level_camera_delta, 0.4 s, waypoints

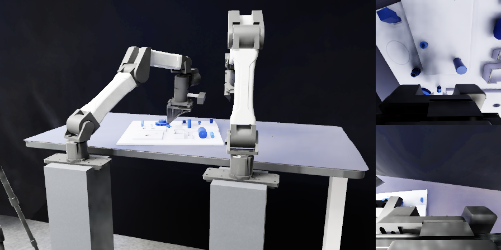R 189 205 1354, 8 51 86, 100 0 -9, 36. L -77 300 1419, -5 99 14, -16 13 -98, 23. Camera 343, 0 22 98, 100 0 0

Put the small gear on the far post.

R500500500500500500501 L499521500501502500501
